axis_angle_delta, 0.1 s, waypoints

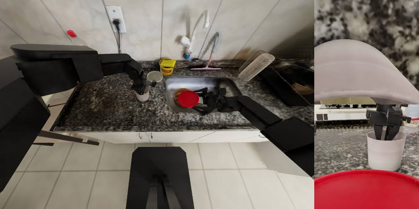R 478 -179 121, 19 98 0, 98 -19 0, 97. L 574 121 48, -17 -7 -98, -97 19 15, 12. Base. Camera 219 24 520, 50 0 -87, -1 -100 0

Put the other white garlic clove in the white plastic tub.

right position: 0.1 -0.1 0.0; rotation: -0.37 0.53 -0.76 0.7; gripper: 9.2
left position: 0.0 -0.2 0.0; rotation: 0.81 0.15 0.57 0.2; gripper: 0.7
base: 0.0 0.0 0.0
